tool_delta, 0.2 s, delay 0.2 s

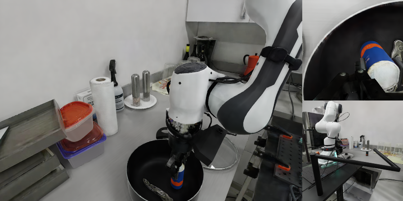R 89 437 332, 1 100 -3, -61 -2 -79, 41. Camera 523, 0 48 88, 100 -1 0

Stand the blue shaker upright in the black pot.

R498499512502498501460
